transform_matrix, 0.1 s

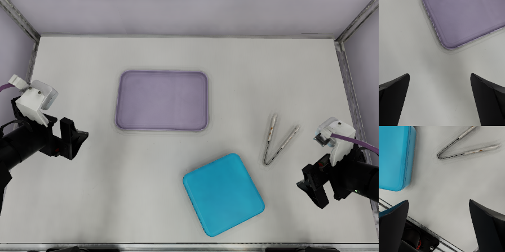R 219 -278 200, 44 36 -82, 59 -81 -3, 86. L 327 298 209, 73 -35 -59, -43 -91 1, 85. Camera 145 11 760, 32 0 -95, 0 -100 0
right matrix: 0.676 0.590 0.441 0.219 0.471 -0.806 0.358 -0.278 0.567 -0.035 -0.823 0.200; gripper: 0.086
left matrix: 0.537 -0.425 0.728 0.327 -0.243 -0.905 -0.349 0.298 0.808 0.011 -0.590 0.209; gripper: 0.085

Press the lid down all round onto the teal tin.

right matrix: 0.621 0.633 0.463 0.204 0.487 -0.774 0.404 -0.276 0.615 -0.025 -0.788 0.204
left matrix: 0.538 -0.425 0.728 0.327 -0.243 -0.905 -0.349 0.298 0.807 0.011 -0.590 0.209; gripper: 0.086
